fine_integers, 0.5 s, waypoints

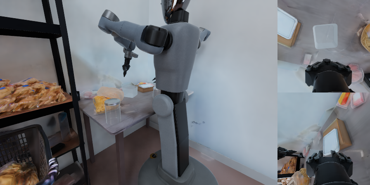R 404 -326 123, 70 54 -47, -17 -51 -84, 29. L 550 -37 195, 27 7 -96, -25 97 0, 0. Camera -383 712 397, 67 -68 -30, -72 -70 0
40373,-32562,12280,-20455,6421,-7298,2917,54992,-3680,19488,-3665,28364,510,0

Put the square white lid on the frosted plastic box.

35825,-32953,8676,-16270,9825,-7536,3000,54980,-3668,19492,-3687,28358,522,0
